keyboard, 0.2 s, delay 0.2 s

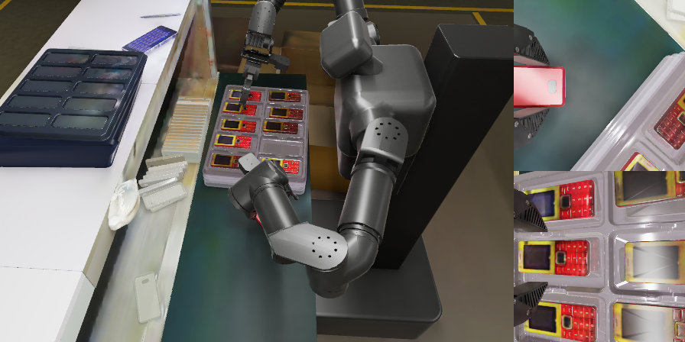R -52 906 1159, -25 97 3, -12 0 -99, 65. L 13 951 657, -13 96 23, 82 -2 57, 55. Camera 1032, 0 76 65, 100 0 0

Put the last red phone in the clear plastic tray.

R> d7 r12 s43 k11 q1 j2 z18 L> a8 r18 w22 i10 q3 l7 x17
